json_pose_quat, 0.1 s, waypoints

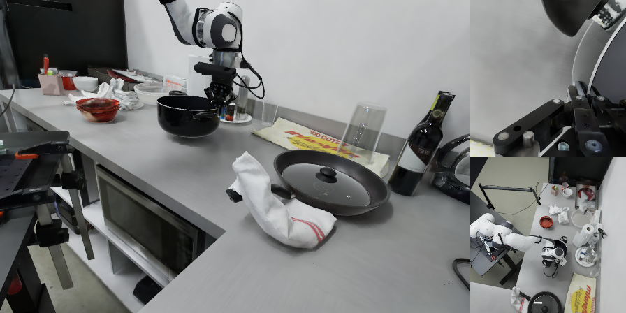R 654 258 117, -4 2 -100, -68 73 4, 4. Camera 332 -534 360, 42 80 -43, 90 -41 12
{"arm": {"position": [0.654, 0.258, 0.117], "rotation": [0.014, 0.367, -0.930, -0.016], "gripper": 0.004}}

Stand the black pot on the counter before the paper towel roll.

{"arm": {"position": [0.596, 0.253, 0.143], "rotation": [0.004, 0.255, -0.967, -0.017], "gripper": 0.000}}
